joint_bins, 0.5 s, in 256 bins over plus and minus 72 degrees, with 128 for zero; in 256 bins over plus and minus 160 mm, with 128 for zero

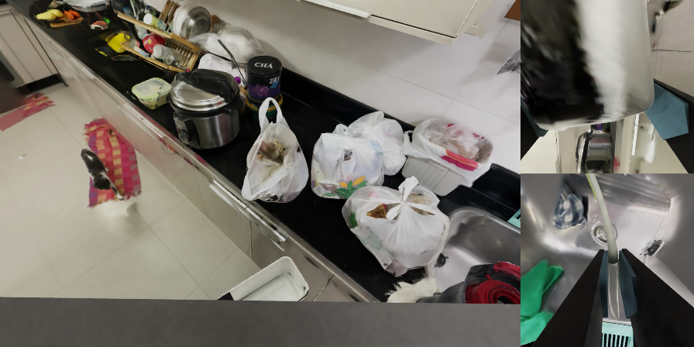R joints 111 -15 29 78 67 -40 40, 273 -766 224, 18 -16 -97, 47 88 -5, 9. L joints -48 -97 116 -85 63 -44 64, 204 64 279, 54 -84 0, 0 0 -100, 73. Torso joints 119. Base. Camera 70 -1 928, 64 -1 -77, 1 -100 1

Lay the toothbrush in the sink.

127 98 116 89 122 149 118 12 128 128 128 128 128 128 128 190 128 128 128 128
